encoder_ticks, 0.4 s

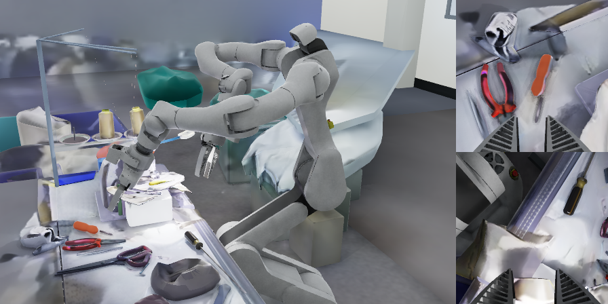R joints 22 -40 -115 -161 -17 -77 59, 204 -6 173, 37 22 -90, 60 69 41, 49. L joints -7 47 87 -90 -118 44 39, 518 125 130, 47 -18 -87, -27 -96 5, 32. Base. Camera 338 1676 871, -13 -93 -34, -99 13 0
2294,1588,744,213,1857,1176,2714,49,1967,2578,3041,1025,710,2547,2497,32,0,0,2048

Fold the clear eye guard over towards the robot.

2294,1588,744,213,1857,1176,2714,50,1899,2694,3017,923,989,2628,2062,33,0,0,2048
